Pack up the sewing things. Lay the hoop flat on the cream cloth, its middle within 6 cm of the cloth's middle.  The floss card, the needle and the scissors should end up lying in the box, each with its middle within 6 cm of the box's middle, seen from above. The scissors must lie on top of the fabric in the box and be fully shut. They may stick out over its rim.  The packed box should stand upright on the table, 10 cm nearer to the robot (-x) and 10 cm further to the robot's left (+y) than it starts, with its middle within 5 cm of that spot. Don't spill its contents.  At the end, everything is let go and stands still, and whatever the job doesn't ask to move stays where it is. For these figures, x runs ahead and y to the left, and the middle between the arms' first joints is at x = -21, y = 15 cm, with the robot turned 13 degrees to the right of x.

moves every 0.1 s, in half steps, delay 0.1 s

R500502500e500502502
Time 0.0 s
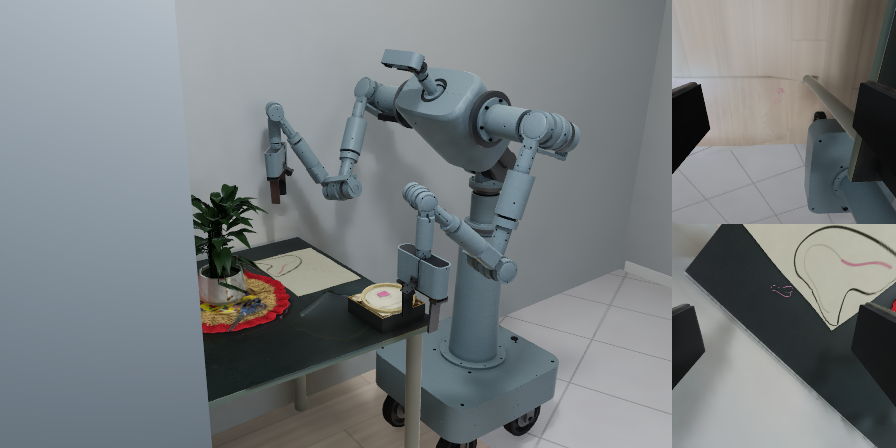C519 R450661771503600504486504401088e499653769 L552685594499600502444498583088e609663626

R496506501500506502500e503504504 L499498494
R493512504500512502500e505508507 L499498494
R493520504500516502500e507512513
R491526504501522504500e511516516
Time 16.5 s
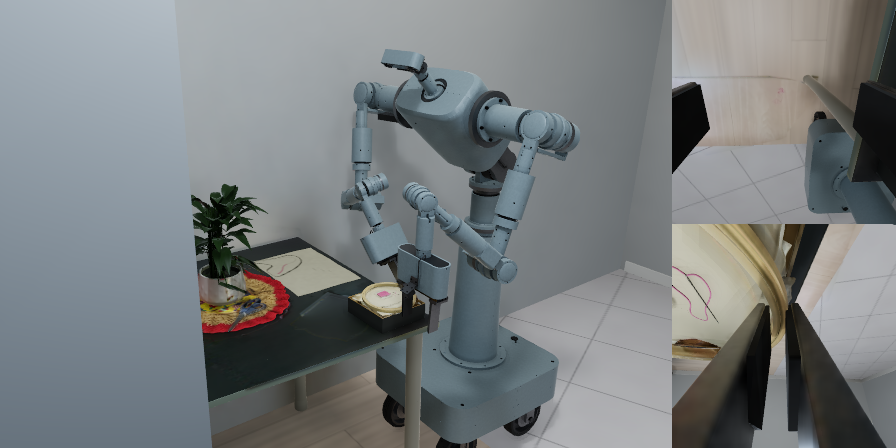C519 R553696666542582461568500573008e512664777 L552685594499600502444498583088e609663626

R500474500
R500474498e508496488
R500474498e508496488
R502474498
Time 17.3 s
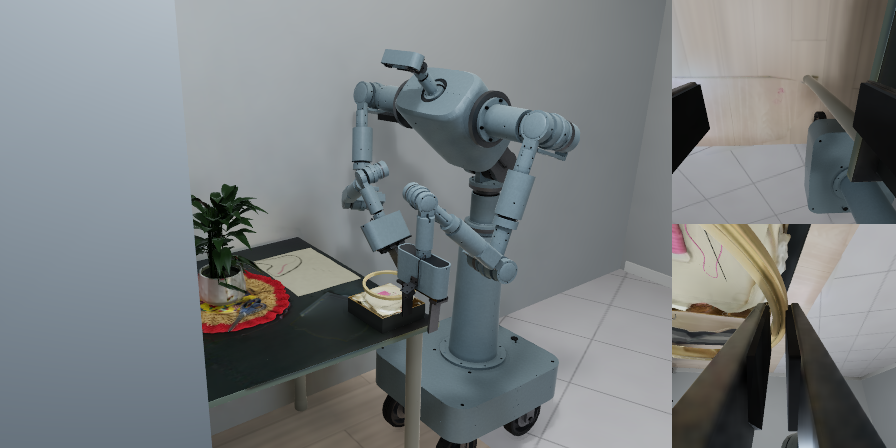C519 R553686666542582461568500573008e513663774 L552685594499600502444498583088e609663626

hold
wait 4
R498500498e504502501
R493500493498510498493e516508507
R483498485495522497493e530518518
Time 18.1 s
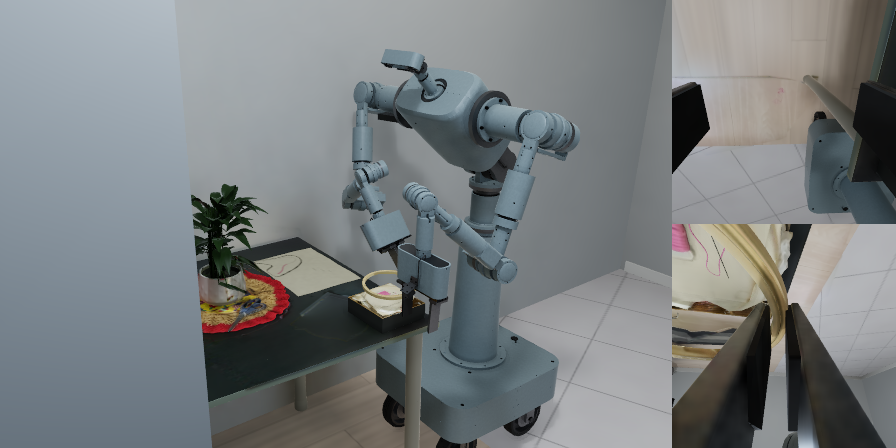C519 R551686665541582460570500571008e515664775 L552685594499600502444498583088e609663626

R470500483493532495493e548524525
R456500482493540493493e562528535
R443504489493548493493e575528538
R427508500493556493493e587528546
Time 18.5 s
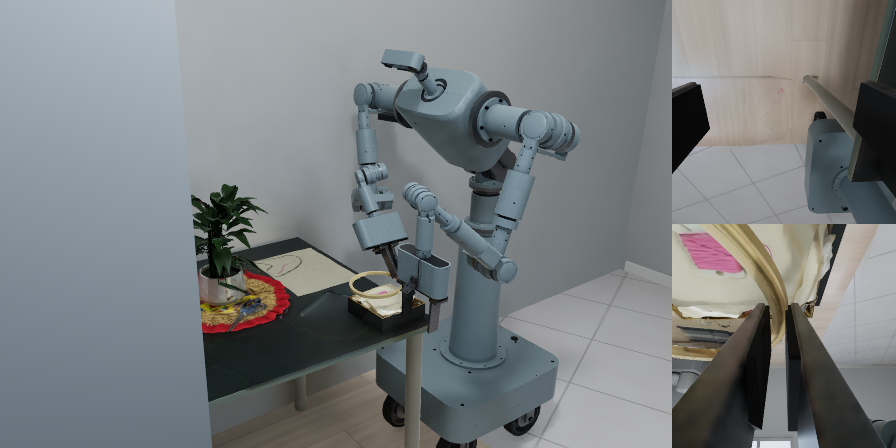C519 R542686661529578444588501548008e526668781 L552685594499600502444498583088e609663626

R412516518495560493493e594524553
R397524537498564492493e600518553
R388532561501568494493e605510555
R387538586501568496493e605504559
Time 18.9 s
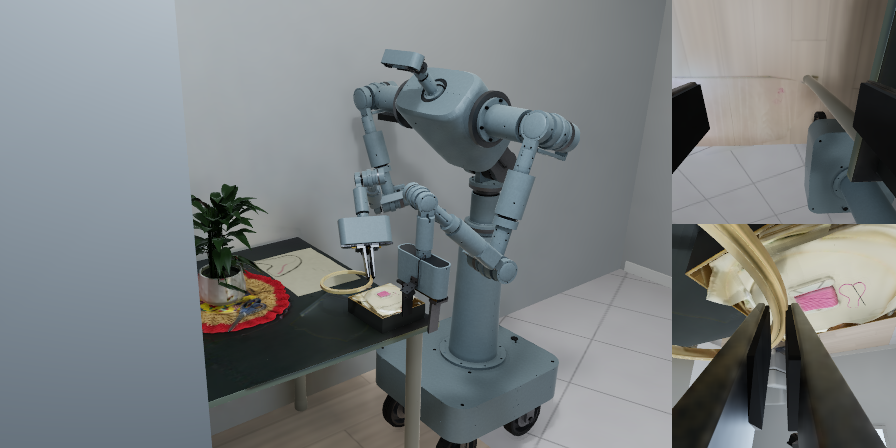C519 R519690668502575434600498501008e546672791 L552685594499600502444498583088e609663626

R391544607504564497493e603496559
R397546627508562500493e598488554
R407544637511558502493e591482549
R423540638511552504493e582480543
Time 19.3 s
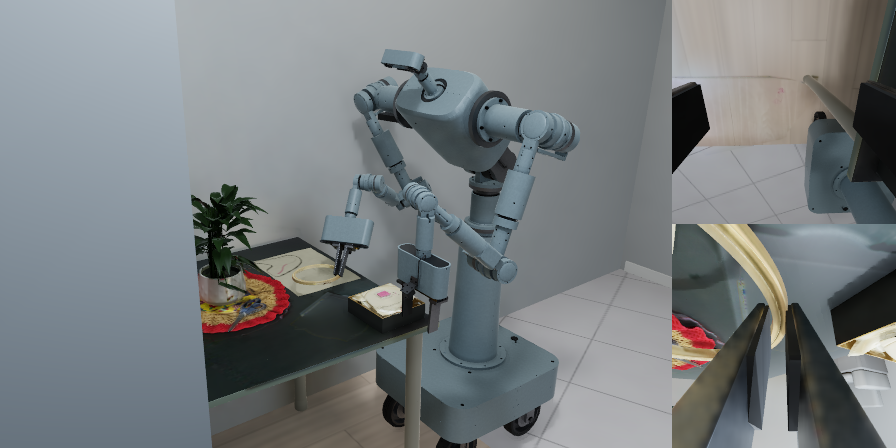C519 R497698693473577443590500456008e565670802 L552685594499600502444498583088e609663626

R438534631511544506493e571478539
R456526615511534504493e557480529
R470518587509524502493e541484520
R486510552507514503493e525490511
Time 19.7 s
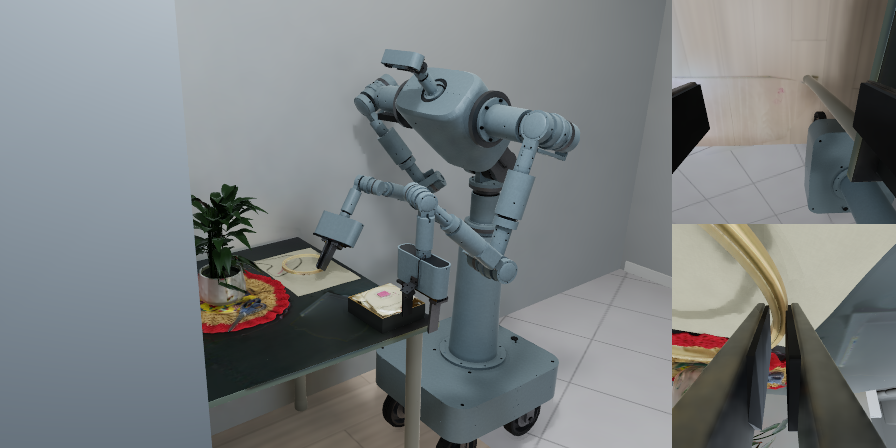C519 R487702714457579457576506436008e577667808 L552685594499600502444498583088e609663626

R496504521502506502493e511496504
R499502504
hold
hold
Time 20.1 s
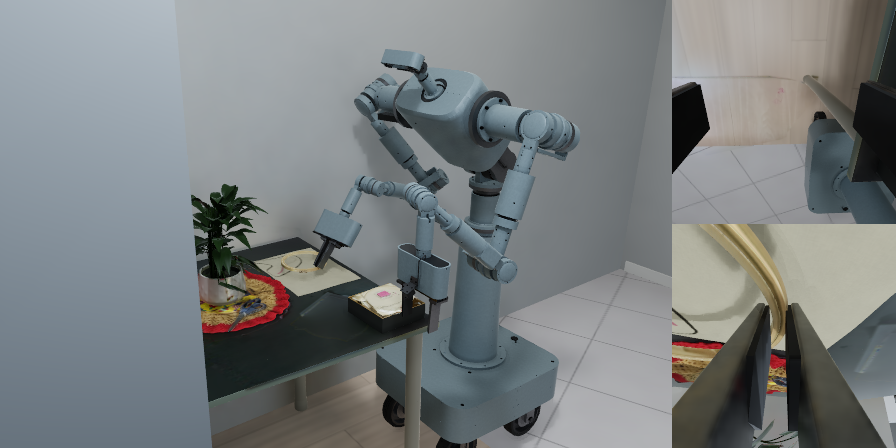C519 R485703719455580460573507432008e579666811 L552685594499600502444498583088e609663626

hold
R500510502
R502520502
R502516502e456522537
R502514502e441530544
R498514500
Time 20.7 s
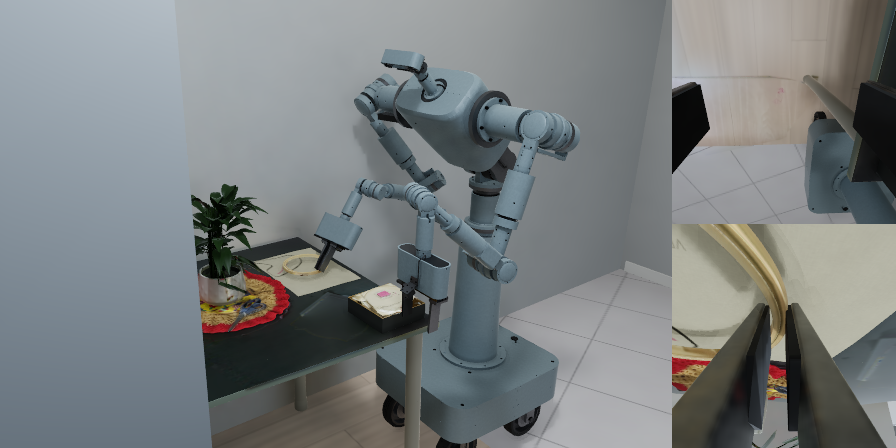C519 R486707720455580461572507431008e575668815 L552685594499600502444498583088e609663626

R500512502
R500512502e453518530
R500514500e436522539
R496508501
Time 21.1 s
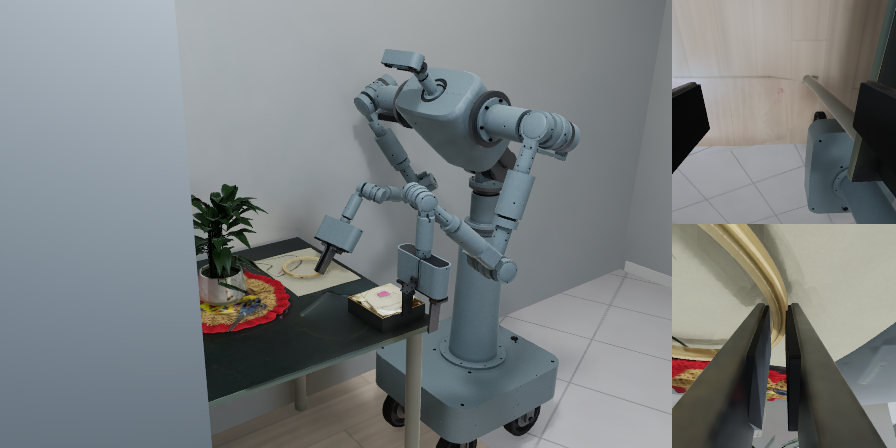C519 R486709719454579460573507432008e568671820 L552685594499600502444498583088e609663626

hold
R500500500502500500514
R500500500500500500511
hold
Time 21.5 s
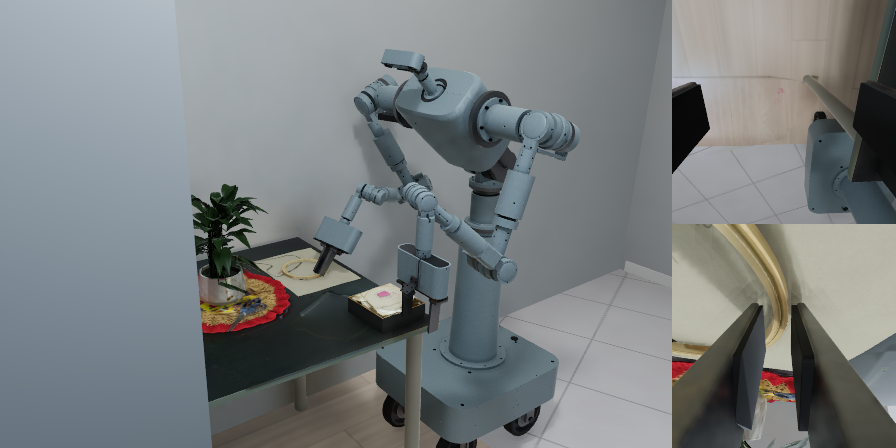C519 R485710719454580460573508432020e565672822 L552685594499600502444498583088e609663626

hold
hold
hold
R500492500500500500540
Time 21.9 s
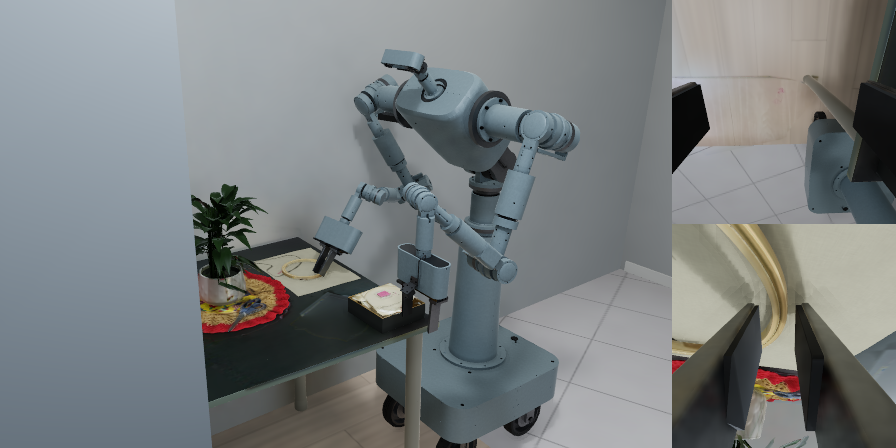C519 R485709719454579460573508432019e564673822 L552685594499600502444498583088e609663626

R500482500500500500540
R500476500500500500540e457512509
R500476500500500500532e443514513
R498476498500498502518
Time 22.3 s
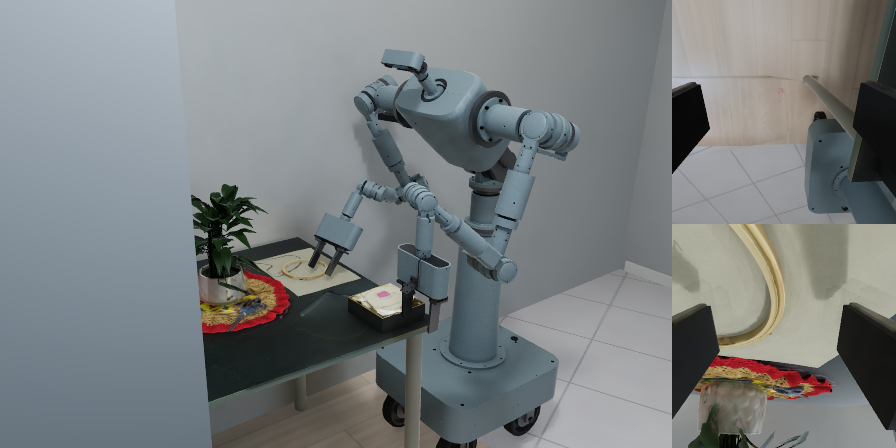C519 R486706720454580461573508432084e561674822 L552685594499600502444498583088e609663626

R500476498
R500486498e480504500
R500496498e480504504
hold
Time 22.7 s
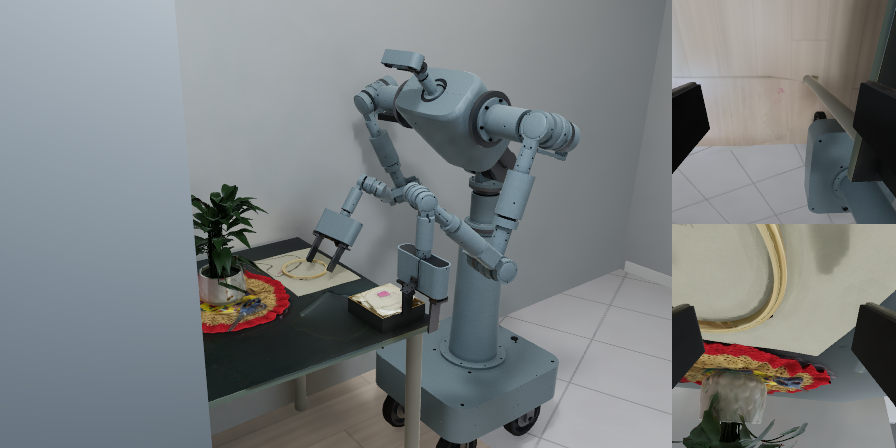C519 R485703719454580460573508432088e556675823 L552685594499600502444498583088e609663626

hold
hold
R496502489e489502494
R486506460498500500500e465506476
R473506424494500501500e436510456
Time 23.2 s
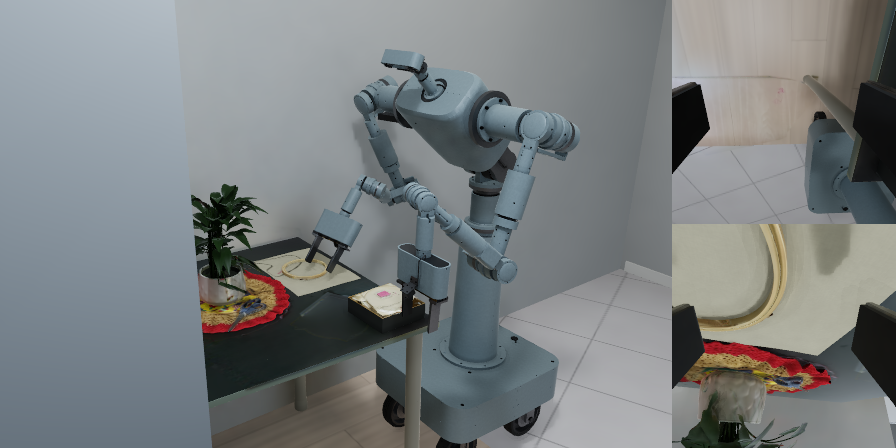C519 R485703717454580460573508432088e553675821 L552685594499600502444498583088e609663626

R455506397492500502500e408508437
R438506382494502501500e386502421
R421502379494504499500e372490409
R407492382494508501500e370476408
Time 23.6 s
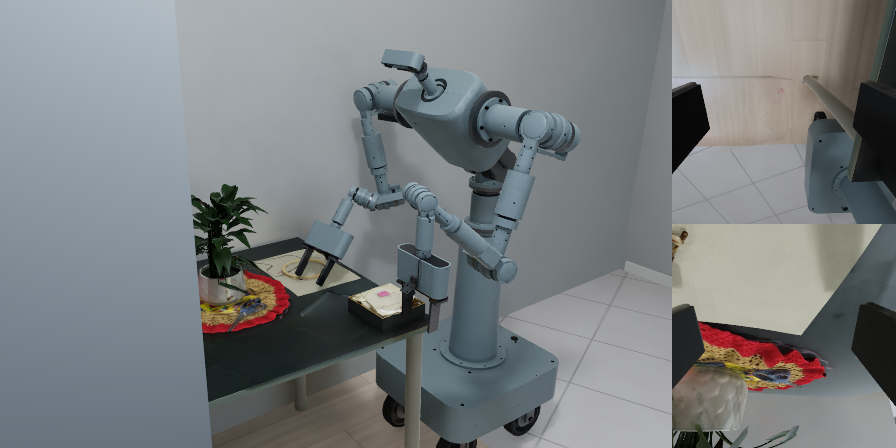C519 R476706696455578457572504431088e534676808 L552685594499600502444498583088e609663626

R398486396496512501500e372462409
R397480410498512500500e384454417
R402474430498512500500e402452430
R423474450496512501500e426458447
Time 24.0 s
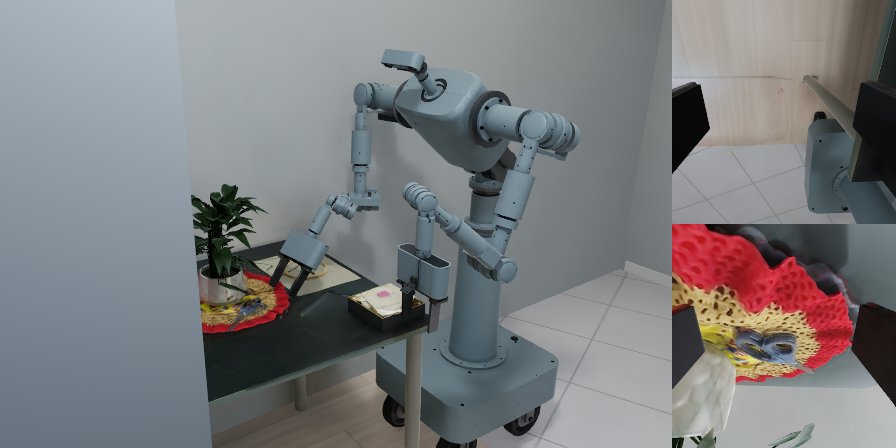C519 R453703674451577460565501424088e509668790 L552685594499600502444498583088e609663626

R451482471498508500500e457472470
R480490490e483488487
R493496497
hold
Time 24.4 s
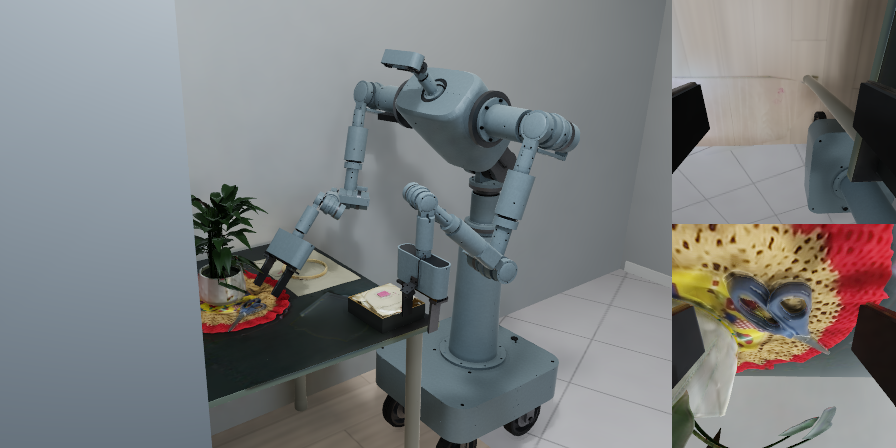C519 R447701670450577460563501422088e501664784 L552685594499600502444498583088e609663626

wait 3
R493506495
R488512490500502500500
R484514489
R484514489e473486495
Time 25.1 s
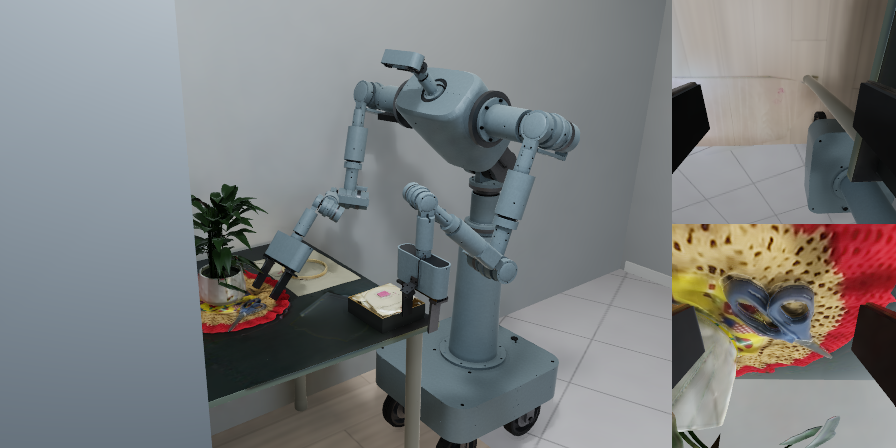C519 R445703669450577461562501421088e500663783 L552685594499600502444498583088e609663626

R484514489500502500500e467484496
R482514491
R486514491
R486516491
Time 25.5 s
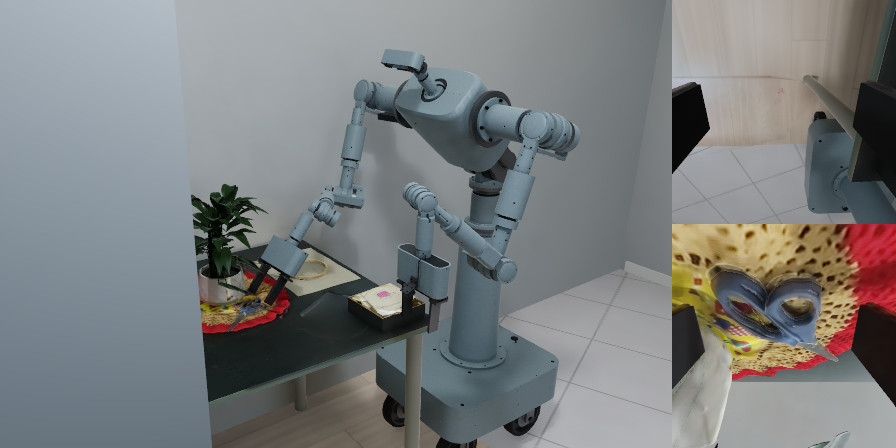C519 R442706667449577461561501421088e496660782 L552685594499600502444498583088e609663626

R488514490
R488514492e481488496
R491512494e479488498
R489512494
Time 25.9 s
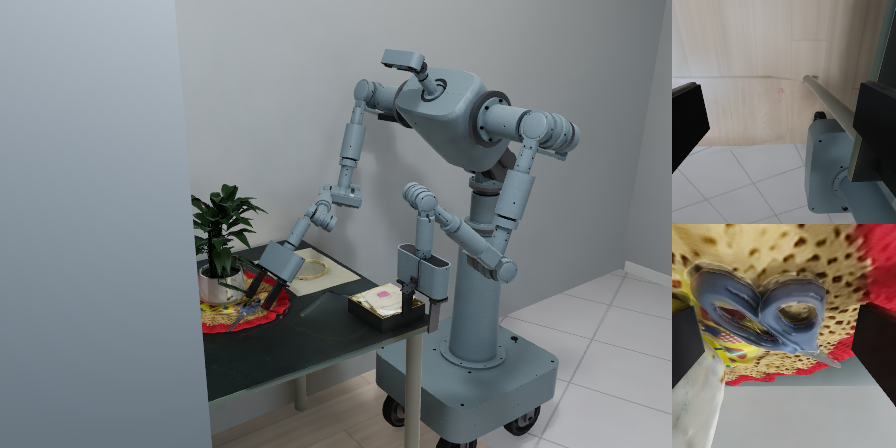C519 R440709665449577461561500421088e495659781 L552685594499600502444498583088e609663626

R495508497
hold
R500500500500500500460
R500498500500500500460
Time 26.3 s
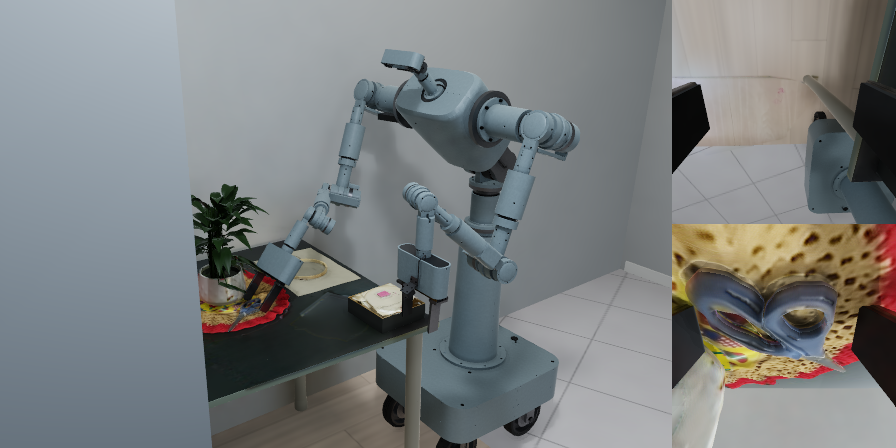C519 R439710664449577461561501421080e494658781 L552685594499600502444498583088e609663626

R500500500500500500460
R500500500500500500460
R500500500500500500460
R500500500500500500460
